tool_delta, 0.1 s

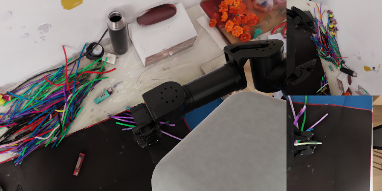R 23 893 50, 8 98 -19, -90 -1 -43, 5. L -383 689 -69, -5 60 80, 100 -1 7, 92. Camera 905, 0 97 25, 100 0 0

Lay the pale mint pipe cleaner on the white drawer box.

R501499498500500500495
